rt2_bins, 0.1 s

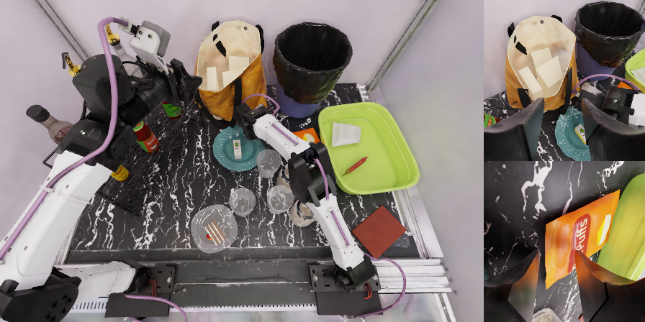R 472 -159 27, 40 -57 -72, 20 -71 68, 39. L 427 109 406, 85 -52 -10, -52 -85 1, 45. Camera 28 -13 780, 43 1 -90, -1 -100 -2

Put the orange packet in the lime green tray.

0 128 126 128 125 128 128 137 128 128 128 128 128 128 122
